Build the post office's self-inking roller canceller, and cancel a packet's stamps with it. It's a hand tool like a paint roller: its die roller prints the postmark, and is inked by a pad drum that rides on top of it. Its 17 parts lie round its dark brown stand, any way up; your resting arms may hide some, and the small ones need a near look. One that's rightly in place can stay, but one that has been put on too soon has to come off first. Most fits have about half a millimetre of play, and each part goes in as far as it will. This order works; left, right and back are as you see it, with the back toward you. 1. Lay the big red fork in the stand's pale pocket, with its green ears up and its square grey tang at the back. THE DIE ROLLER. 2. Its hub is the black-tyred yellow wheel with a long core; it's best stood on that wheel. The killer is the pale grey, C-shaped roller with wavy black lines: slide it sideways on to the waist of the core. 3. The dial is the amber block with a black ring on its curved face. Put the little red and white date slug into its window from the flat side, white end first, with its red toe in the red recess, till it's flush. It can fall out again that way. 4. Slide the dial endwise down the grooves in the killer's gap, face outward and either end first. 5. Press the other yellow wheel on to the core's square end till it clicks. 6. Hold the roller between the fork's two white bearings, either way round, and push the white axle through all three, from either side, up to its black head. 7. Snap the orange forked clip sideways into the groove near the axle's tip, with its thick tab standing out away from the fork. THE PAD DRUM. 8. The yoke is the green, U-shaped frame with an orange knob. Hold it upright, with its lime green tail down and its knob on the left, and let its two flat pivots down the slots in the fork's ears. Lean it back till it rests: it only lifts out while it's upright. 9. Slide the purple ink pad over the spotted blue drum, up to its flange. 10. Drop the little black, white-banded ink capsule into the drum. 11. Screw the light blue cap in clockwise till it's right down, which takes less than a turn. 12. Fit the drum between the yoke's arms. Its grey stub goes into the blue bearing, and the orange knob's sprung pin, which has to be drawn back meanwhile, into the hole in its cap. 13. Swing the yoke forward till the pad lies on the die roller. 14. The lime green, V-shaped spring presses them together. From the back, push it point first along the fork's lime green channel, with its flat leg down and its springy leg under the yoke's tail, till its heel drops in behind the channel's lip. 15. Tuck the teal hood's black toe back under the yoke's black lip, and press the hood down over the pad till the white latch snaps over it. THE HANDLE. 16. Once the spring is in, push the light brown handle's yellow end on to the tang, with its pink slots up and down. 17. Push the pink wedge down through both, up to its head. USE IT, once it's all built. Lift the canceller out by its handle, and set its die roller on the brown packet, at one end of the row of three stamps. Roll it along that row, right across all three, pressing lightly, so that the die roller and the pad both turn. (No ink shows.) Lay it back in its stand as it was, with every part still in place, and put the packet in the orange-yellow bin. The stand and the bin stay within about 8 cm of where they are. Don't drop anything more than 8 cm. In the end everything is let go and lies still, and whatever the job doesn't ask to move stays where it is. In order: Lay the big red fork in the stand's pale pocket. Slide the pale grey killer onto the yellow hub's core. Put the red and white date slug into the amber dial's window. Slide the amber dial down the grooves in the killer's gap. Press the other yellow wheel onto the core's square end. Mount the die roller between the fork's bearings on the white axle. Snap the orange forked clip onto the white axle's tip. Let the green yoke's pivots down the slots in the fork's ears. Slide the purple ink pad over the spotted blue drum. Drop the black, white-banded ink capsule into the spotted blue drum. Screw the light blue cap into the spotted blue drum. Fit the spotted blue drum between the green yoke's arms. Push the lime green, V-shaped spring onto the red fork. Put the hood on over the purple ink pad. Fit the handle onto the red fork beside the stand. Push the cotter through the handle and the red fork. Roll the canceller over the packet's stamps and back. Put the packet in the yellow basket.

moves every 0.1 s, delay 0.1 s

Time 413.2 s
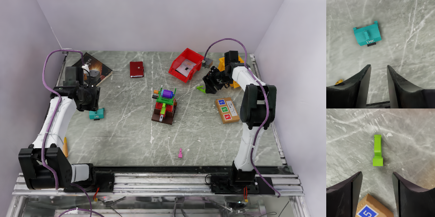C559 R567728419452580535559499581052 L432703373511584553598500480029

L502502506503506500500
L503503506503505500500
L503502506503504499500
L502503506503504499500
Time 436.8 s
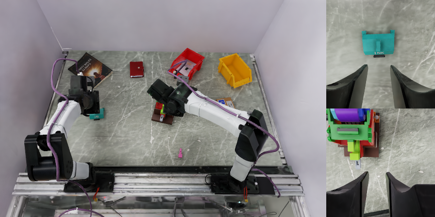C559 R523701370513580558598498480031 L427719379496583556600500507040

R527500509500489500500 L498509509502497501500
R535502509500488500500 L499512509
R529498511501490501500 L499511507
R529496511502489502500 L499507505
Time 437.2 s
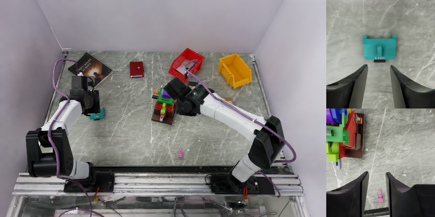C559 R535702369510582557599497488031 L426722381496583556600500509040

R528497512502488502500 L499502504
R534502511501487501500 L499500504503499501500
R529501512501489501500 L500500503
R527500512502487501500 L500501502
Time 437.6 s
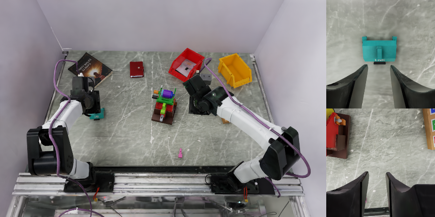C559 R547701370505582557600497494031 L426723381495582556600500509040

R527500513501486501500 L500500502
R534503513501485501500 L500499502
R528501513501488501500 L501498502
R527501512502486501500
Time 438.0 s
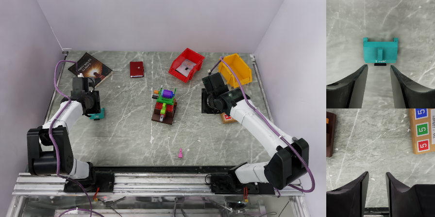C559 R560702371501583555600498502031 L426723382494582557600500510040

R527501513502485501500
R533503513502485502500
R528502513503487501500
R522501513503486502500
